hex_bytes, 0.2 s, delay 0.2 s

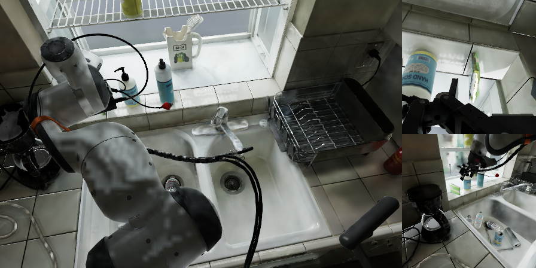R -377 635 612, -21 89 40, -91 -3 -41, 87. Camera 885, 0 80 60, 100 1 0

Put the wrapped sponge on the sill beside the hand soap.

7F07F88018167F37F4004
